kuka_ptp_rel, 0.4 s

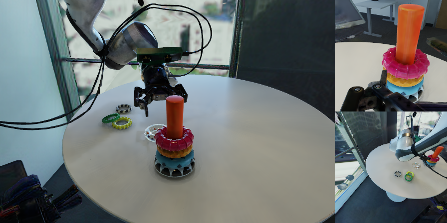R joints 22 52 -1 -79 -43 70 -33, 536 -7 116, -44 -85 -28, -89 46 1, 88. Camera 205 -433 414, 55 68 -48, 78 -63 0

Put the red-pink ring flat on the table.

PTP_REL {A1 -0.36, A2 0.39, A3 0.42, A4 0.57, A5 -0.28, A6 -0.47, A7 -0.04}
